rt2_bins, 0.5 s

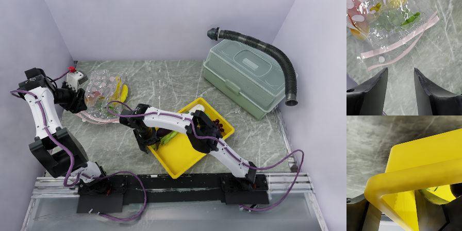R 159 102 29, 0 -4 -100, 38 -93 3, 44. L 289 381 207, 51 -41 -76, -62 -79 1, 39. Camera -206 22 942, 51 -2 -86, -2 -100 1

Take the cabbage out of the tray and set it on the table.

0 115 118 125 137 112 151 129 128 128 128 128 128 128 139
